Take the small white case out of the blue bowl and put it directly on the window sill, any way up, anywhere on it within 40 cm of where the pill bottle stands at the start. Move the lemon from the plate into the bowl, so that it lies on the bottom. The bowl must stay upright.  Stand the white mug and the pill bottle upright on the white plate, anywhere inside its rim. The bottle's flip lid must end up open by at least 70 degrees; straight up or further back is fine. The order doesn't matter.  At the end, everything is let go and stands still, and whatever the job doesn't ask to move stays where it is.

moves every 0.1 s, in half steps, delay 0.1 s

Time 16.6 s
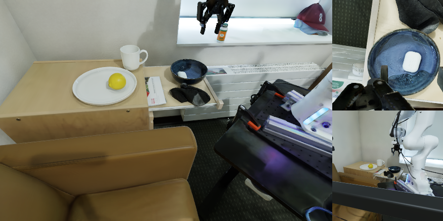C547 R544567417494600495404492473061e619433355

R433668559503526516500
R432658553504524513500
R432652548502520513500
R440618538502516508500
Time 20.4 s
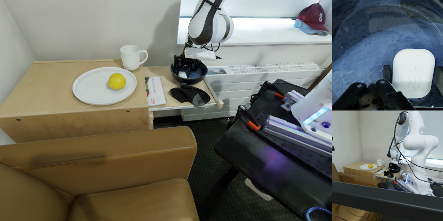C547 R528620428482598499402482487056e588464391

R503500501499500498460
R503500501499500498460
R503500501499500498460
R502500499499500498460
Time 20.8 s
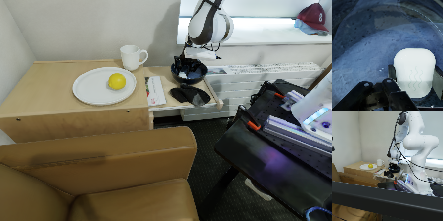C547 R528620428482598499402482488045e588464391

R502500499499500498460
R502500499499500498460
hold
hold
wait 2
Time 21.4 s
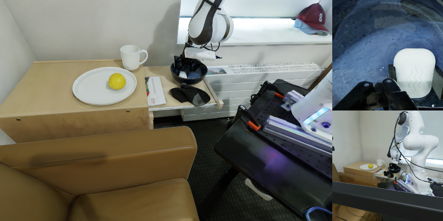C547 R528620428482598499402482488045e588464391

R504486498
R508470498
R514426502
R520384504
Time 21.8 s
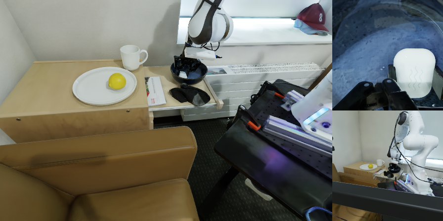C547 R528620428483599499402483488045e589463390

R526338512501500497490
R533308518501500493490
R548314548501498488490
R558332574503498483490
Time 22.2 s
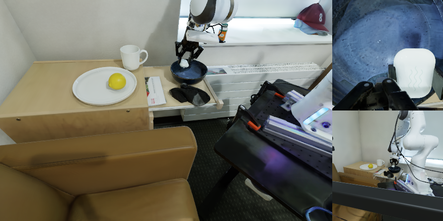C547 R528601433484599498402484487045e595453384

R568386609504496480490
R569436640504498480490
R567476659504498480490
R564500671502496481490
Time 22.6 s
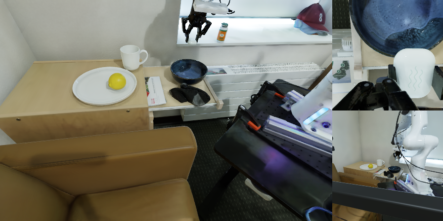C547 R539581452493600499401493486045e602447380

R560514680502494486490
R555518684501494488490
R552518688501492493490
R553516690501492497490
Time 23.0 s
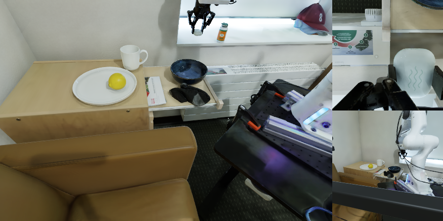C547 R547581473497600499401497485045e601453388

R552520690503490501490
R552524690502492504490
R544558670502492504490
R532590651500494504490
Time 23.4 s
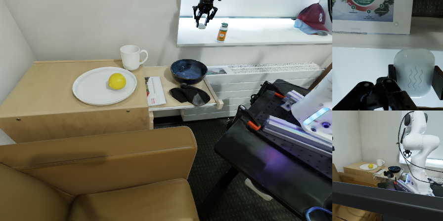C547 R558583502498600501402498481045e602467402

R513608607500496504490
R500612573
R491590546
R489564532
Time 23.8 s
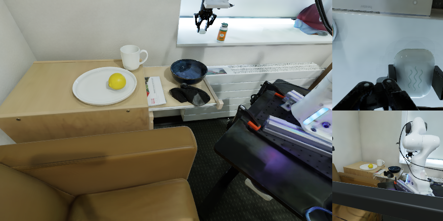C547 R561597513498600500402498479045e602481411

R490536525
R494520520501502506490
R498512519501502506490
R501508515
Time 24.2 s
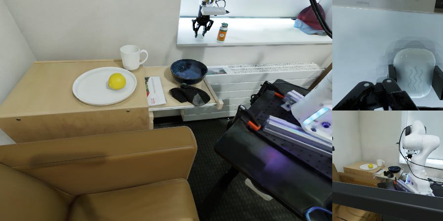C547 R560604515498600500402498478045e601488413

R502506513
R503504510
R503502510500502504517
R503502510500502504517
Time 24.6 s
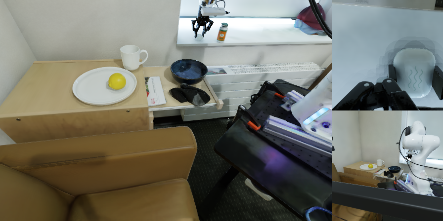C547 R559604515497600500402497479045e601489414

R503502510502502504517
R503502505501500502510
R499504503
R498504501
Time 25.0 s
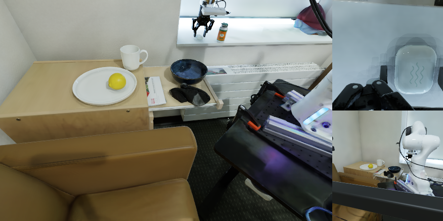C547 R560604516495600500402495479062e602490414

hold
hold
hold
hold
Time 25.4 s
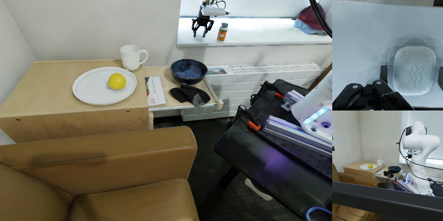C547 R560604516495600499402495479062e602490414

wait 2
R501482502
R501466502
R503418501
R505376496
R527336491497502495500
R550312485496502491500
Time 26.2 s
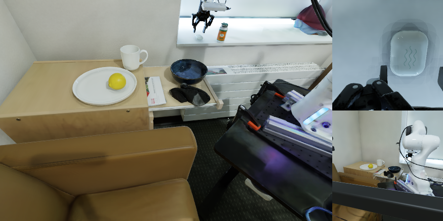C547 R558596519494600502402494479062e603486413

R603334484495504489500
R645368484495504489500
R674422483493502490500
R684462481491502491500
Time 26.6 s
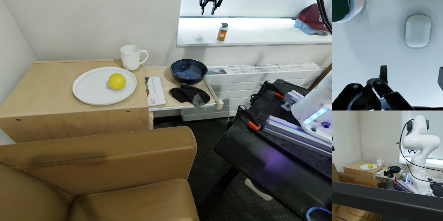C547 R573570523497600504402498480062e608474410

R648486476490500494500
R607494473491500495500
R556494469494500496500
R523492469494500496500
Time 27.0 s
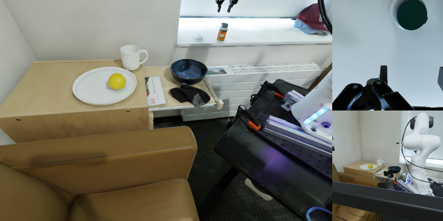C547 R592569524499600502402499481062e615470409

R508488470
R506488471
R509488472
R509488472
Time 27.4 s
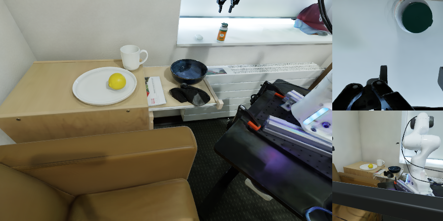C547 R592570523499600501402499481062e615469409

R508488474
R507490481
R506494488
R505500496
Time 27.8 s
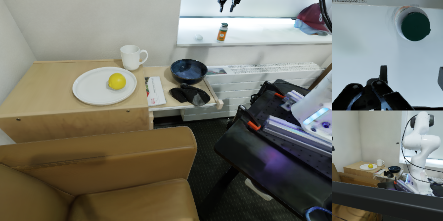C547 R593568520500600500402500481062e616467408

R503504501
R502504504
R498504505
R498502505
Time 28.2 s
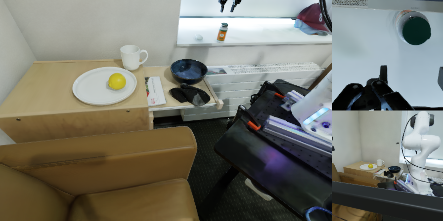C547 R594568520500600499402500481062e616466407

R498502505
R498502505
R498502505
R498502505
R499502507
R499502507
R499502507
R499502507
R498502505
R500502504
R500502504
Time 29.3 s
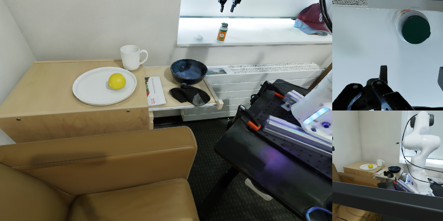C547 R594568520500600499402500481062e615467407

hold
hold
hold
hold
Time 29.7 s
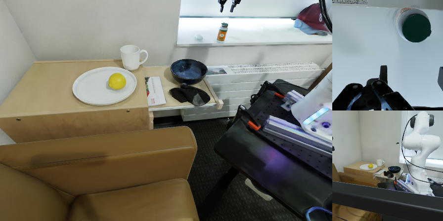C547 R593568521500600500402500481062e615467408

hold
R501500493500510500500
R500502487500520500500
R499504479500548500500
R498506468501570502500
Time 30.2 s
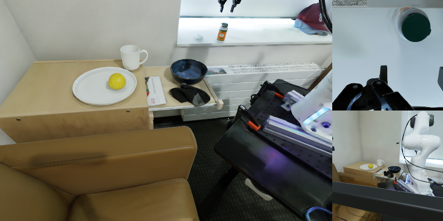C547 R594568520501600500400501491062e615467407

R494506459501596502500
R490502452502612504500
R490500447503622505500
R491500444503626507500
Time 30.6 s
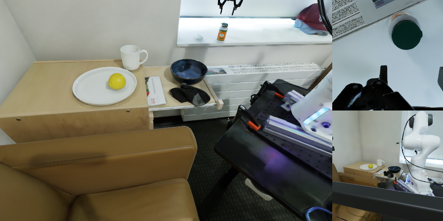C547 R594570517503600499406504534062e612466406

R493518448503602507500
R495536449503580507500
R496546460503548507500
R496550469502528508500
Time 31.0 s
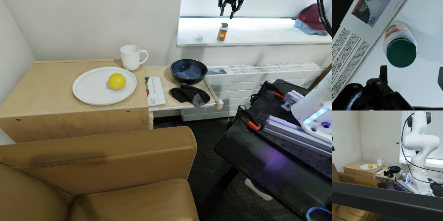C547 R593575512504600499436503577062e609464403

R496544478502514508500
R498542486502508508500
R496534491502506508500
R494526492502504508500
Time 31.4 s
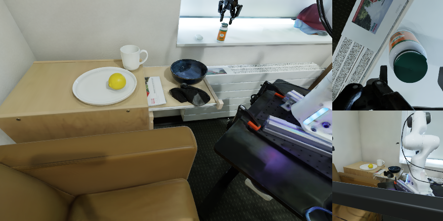C547 R594580510503600499439503579062e608464403

R493516495502504508500
R493510495503504507500
R493506495503504507500
R493504495502504508500
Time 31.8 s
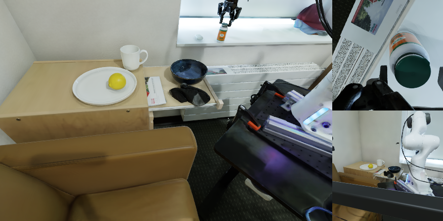C547 R594583510503600499440503580062e608465404

R494504492502504508500
R494504492502504508500
R496504491501502506500
R498500492
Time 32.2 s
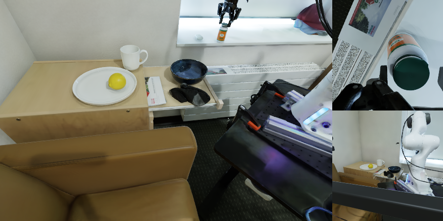C547 R593583510502600500441501581062e608465404

R499496494
R498492496
R498492496
R500492496
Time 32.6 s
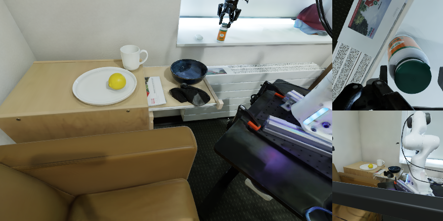C547 R593584510500600500441500581062e608465404

R500496496
hold
hold
hold
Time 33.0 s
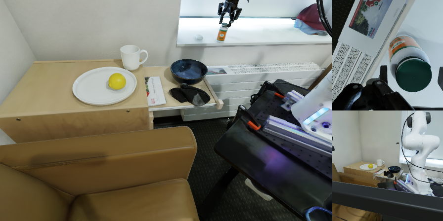C547 R593583509500600500441500581062e608464403

hold
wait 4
R501500502500500500460
R501500502500500500460
R501500502500500500460
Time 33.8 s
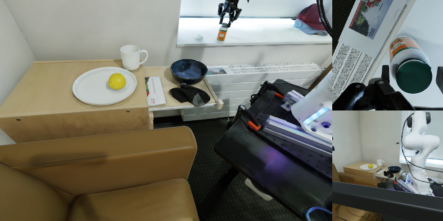C547 R593583509500600500441500581053e608464403

R499500503500500500460
R499500503500500500461
R499500503500500500461
R499500503500500500461
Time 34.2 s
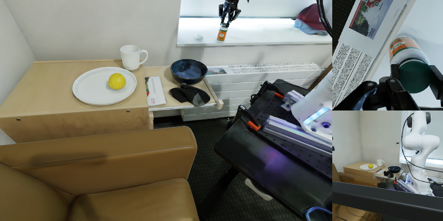C547 R593583509500600500441500581039e608464403

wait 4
R499486503
R501470502
R493428495
R487390482499498498490
R467356458497490499490
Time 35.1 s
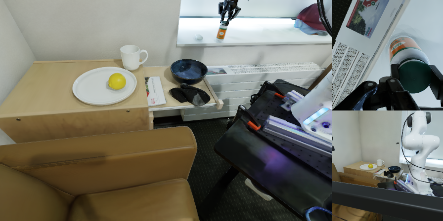C547 R591577511498600501441498580039e609461401

R452336437498482496490
R431342411497472495490
R419360390497466493490
R405400372497462493490
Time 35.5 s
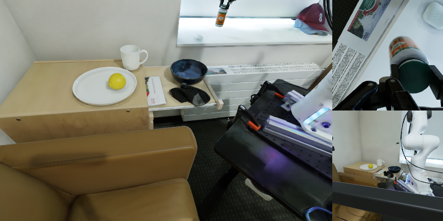C547 R580554504497600502432497573039e610452392

R398434362497460493490
R396470357497458493490
R395490355497456493490
R396500357498456492490
